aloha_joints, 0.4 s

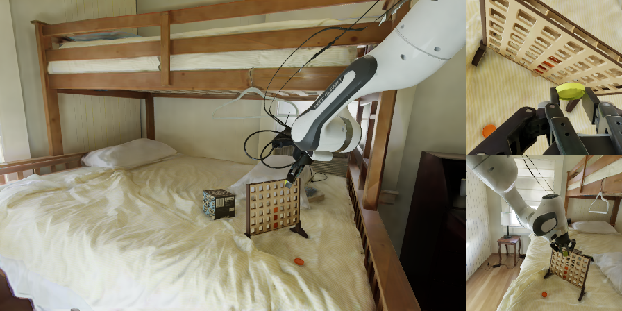R joints 61 15 -69 -133 27 165 135, 612 -123 335, 42 -15 -90, 22 -94 26, 30. Camera 164 592 594, 71 -67 -20, -68 -73 4
[1.056, 0.268, -1.208, -2.319, 0.473, 2.872, 2.363, 0.34]

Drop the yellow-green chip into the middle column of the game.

[0.911, 0.329, -1.073, -2.185, 0.720, 2.885, 2.528, 0.00]
